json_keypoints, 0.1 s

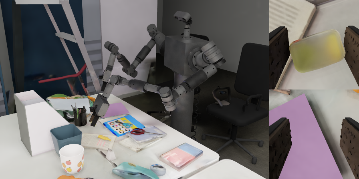R 491 -187 162, 27 -11 -96, -37 -93 0, 41. L 646 140 73, 46 -4 -89, -5 -100 2, 44. Camera 934 1675 846, -32 -88 -34, -94 34 0
{"right": {"points": [458.1, -173.5, 276.4, 502.3, -158.5, 161.8, 479.9, -215.0, 161.9]}, "left": {"points": [590.3, 145.1, 179.5, 644.0, 108.2, 73.7, 647.2, 172.5, 72.5]}}

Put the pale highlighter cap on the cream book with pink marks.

{"right": {"points": [458.2, -173.4, 276.6, 502.3, -158.7, 161.9, 480.1, -214.7, 162.0]}, "left": {"points": [598.6, 222.5, 188.5, 655.3, 188.1, 84.0, 660.5, 248.5, 84.4]}}
